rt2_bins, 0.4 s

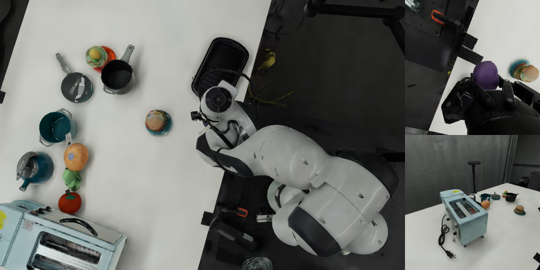R 336 -206 114, 3 0 -100, 91 41 3, 60. Camera 328 -43 1361, 2 -7 -100, -97 -25 0

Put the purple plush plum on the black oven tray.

0 130 92 127 128 127 128 194
